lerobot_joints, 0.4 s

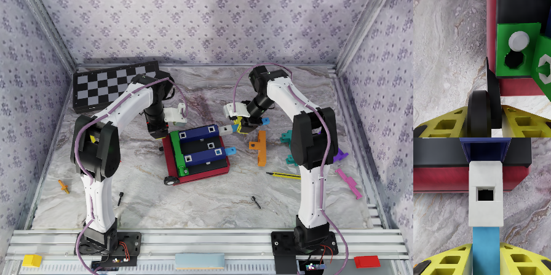R joints 15 123 102 -69 -30 -89, 381 -116 85, -12 47 -87, 97 24 -1, 19. L joints -23 116 97 -70 -1 55, 362 163 88, 1 2 -100, -97 -24 -2, 22. Camera -170 -2 953, 50 0 -86, 0 -100 0
{"right_j1.pos": 15.1, "right_j2.pos": 123.3, "right_j3.pos": 102.4, "right_j4.pos": -68.6, "right_j5.pos": -29.5, "right_j6.pos": -88.6, "right_grip.pos": 20, "left_j1.pos": -23.0, "left_j2.pos": 116.0, "left_j3.pos": 96.9, "left_j4.pos": -70.0, "left_j5.pos": -0.8, "left_j6.pos": 54.8, "left_grip.pos": 24}

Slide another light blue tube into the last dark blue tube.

{"right_j1.pos": 15.1, "right_j2.pos": 121.4, "right_j3.pos": 101.9, "right_j4.pos": -68.2, "right_j5.pos": -29.6, "right_j6.pos": -88.1, "right_grip.pos": 6, "left_j1.pos": -23.0, "left_j2.pos": 116.1, "left_j3.pos": 96.3, "left_j4.pos": -69.5, "left_j5.pos": 0.3, "left_j6.pos": 54.6, "left_grip.pos": 7}
